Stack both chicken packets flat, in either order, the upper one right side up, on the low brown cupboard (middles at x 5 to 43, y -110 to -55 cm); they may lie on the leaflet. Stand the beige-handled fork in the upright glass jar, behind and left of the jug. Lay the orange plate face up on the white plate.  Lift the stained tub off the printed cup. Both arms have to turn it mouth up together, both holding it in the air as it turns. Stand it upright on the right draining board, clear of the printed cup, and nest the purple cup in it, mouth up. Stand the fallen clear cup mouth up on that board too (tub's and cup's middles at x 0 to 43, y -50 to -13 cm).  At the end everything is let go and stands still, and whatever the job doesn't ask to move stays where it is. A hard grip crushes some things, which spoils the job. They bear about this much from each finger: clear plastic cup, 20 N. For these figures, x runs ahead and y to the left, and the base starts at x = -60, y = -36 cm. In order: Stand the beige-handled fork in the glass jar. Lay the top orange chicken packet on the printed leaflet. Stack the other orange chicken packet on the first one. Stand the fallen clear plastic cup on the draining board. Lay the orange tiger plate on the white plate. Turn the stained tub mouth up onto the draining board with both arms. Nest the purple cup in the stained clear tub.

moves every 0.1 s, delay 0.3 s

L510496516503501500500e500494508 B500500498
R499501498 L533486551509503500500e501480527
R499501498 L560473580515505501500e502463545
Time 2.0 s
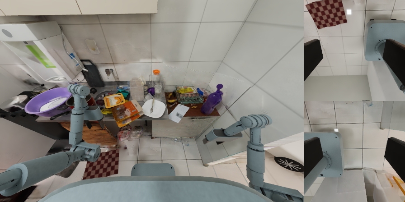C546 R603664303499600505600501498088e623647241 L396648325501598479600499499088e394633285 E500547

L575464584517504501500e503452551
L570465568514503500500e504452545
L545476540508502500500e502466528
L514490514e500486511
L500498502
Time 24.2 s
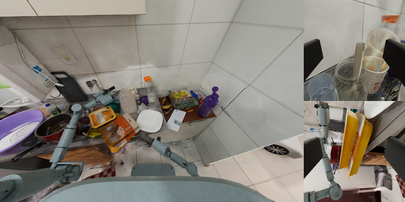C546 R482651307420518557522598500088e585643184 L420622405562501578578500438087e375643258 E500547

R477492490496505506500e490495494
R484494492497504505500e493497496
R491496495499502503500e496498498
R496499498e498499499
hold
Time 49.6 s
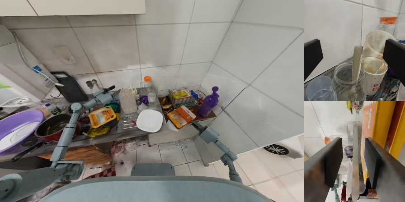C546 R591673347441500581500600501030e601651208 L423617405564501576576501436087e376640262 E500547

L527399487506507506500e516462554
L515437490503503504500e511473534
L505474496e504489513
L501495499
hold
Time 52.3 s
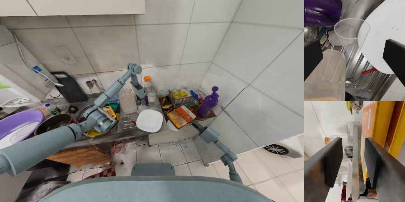C546 R591673347441500581500600501030e601651208 L475640380511599497555491417087e423594314 E500547

L501514498
L501514499
L501514499e493502501
L501514499500501500500e492502501
L499511500
L501512499
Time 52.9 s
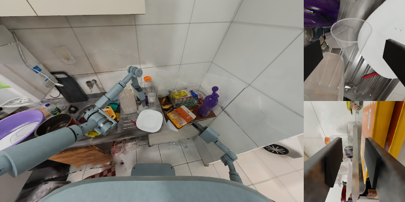C546 R591673347441500581500600501030e601651208 L477646380512599497555491417087e422596313 E500547

L501513499
L501514499
L501514499
L501509499e494499502
L501509499e493498502
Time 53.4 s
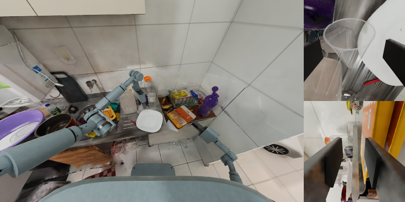C546 R591673347441500581500600501030e601651208 L477652380512599497554491417087e421598313 E500547

L500512500
L501509499
L501509499
L501512500
L501509499
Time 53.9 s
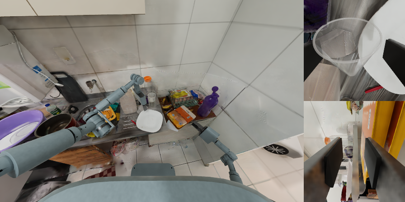C546 R591673347441500581500600501030e601651208 L478658379512599497554491416087e419599312 E500547

L500503499500500501495
L500500500500500500495e496497502
L500500500500500500495e496497502
L498500500500500501495
L500500500500500500495
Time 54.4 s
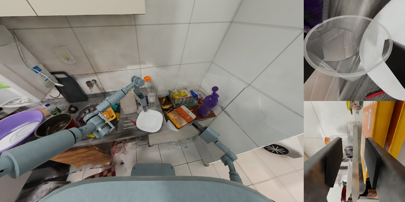C546 R591673347441500581500600501030e601651208 L479662379512599497554491416084e419600312 E500547

L500500500500500500495
L500500500500500500495
L500500500500500500495
L500500500500500500495
hold
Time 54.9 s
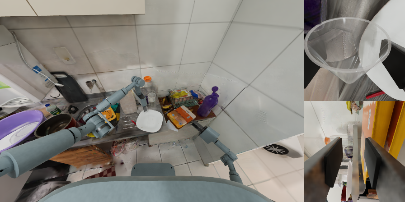C546 R591673347441500581500600501030e601651208 L478662379511599497554491416075e419600312 E500547

hold
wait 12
L500500500500500500495
L500501500500500500495
hold
hold
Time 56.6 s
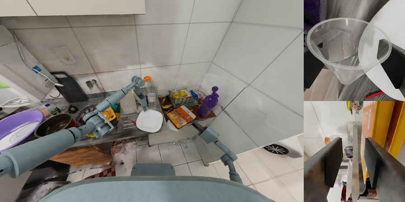C546 R591673347441500581500600501030e601651208 L479662379511599497554491416068e419600312 E500547

hold
L500500500500500500495
L500500500500500500495
L500500500500500500495
L500500500500500500509
hold
L499497500
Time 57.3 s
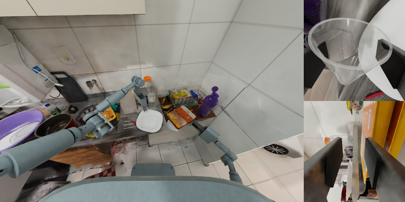C546 R591673347441500581500600501030e601651208 L479662379512599497554491416066e419600312 E500547

L499494500
L499490500
L499487500
L498486501
L498486501
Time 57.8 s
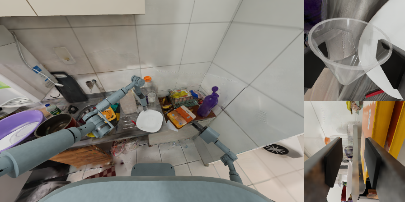C546 R591673347441500581500600501030e601651208 L478661379511599497554491416067e419599312 E500547

L499486501
L499486501
L499489501
L500495501
hold
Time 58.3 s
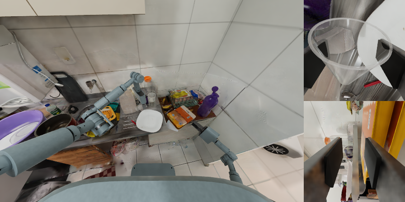C546 R591673347441500581500600501030e601651208 L477653379511599497553492416067e418597314 E500547

hold
hold
L502500498e500502499
L506500493501503498500e499508496
L512500486501506495500e497517492
L516500479501508493500e497523489
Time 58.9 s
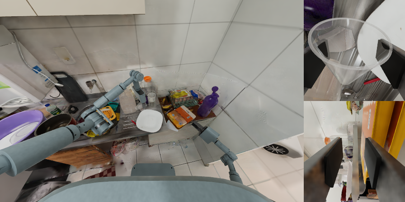C546 R591673347441500581500600501030e601651208 L477651379511599497554492416067e418597314 E500547

L517497474503509492500e496529485
L517495469504510491500e496533481
L516494465504510490500e496534478
L513492463504510490500e496535475
L508490462505509490500e496533474
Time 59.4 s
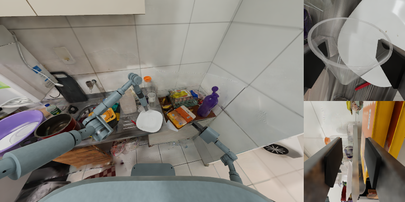C546 R591673347441500581500600501030e601651208 L484649371520598499543490410067e417605310 E500547

L504488463505508489500e495532472
L500488466505507490500e496529473
L497489470505505492500e496524475
L496491474504504493500e497519479
L496493481503503495500e498514484
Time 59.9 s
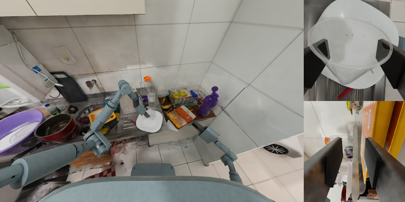C546 R591673347441500581500600501030e601651208 L490643350541591503522493403067e414624295 E500547

L497496489502502497500e499508491
L499499496e499503496
hold
hold
hold
